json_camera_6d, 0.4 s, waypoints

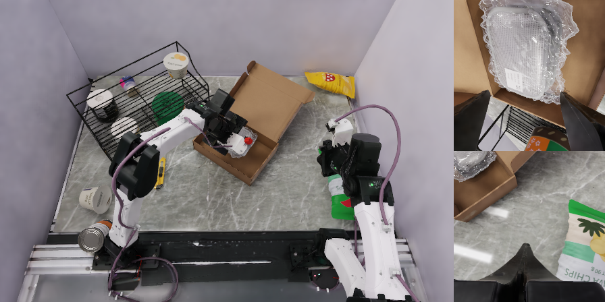R 276 19 860, -25 -39 88, 96 -24 16, 0. L -4 -66 1035, 42 25 87, -55 84 2, 85. Camera 963, 2 -51 -86
{"right": {"position": [0.276, 0.019, 0.860], "rotation": [-0.149, -0.887, -0.437, 0.957, -0.241, 0.163], "gripper": 0.000}, "left": {"position": [-0.004, -0.066, 1.035], "rotation": [0.724, 0.487, -0.487, -0.547, 0.837, 0.024], "gripper": 0.085}}

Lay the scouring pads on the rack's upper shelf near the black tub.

{"right": {"position": [0.276, 0.019, 0.860], "rotation": [-0.148, -0.887, -0.438, 0.957, -0.240, 0.163], "gripper": 0.000}, "left": {"position": [0.015, -0.066, 1.089], "rotation": [0.728, 0.502, -0.466, -0.488, 0.858, 0.161], "gripper": 0.086}}
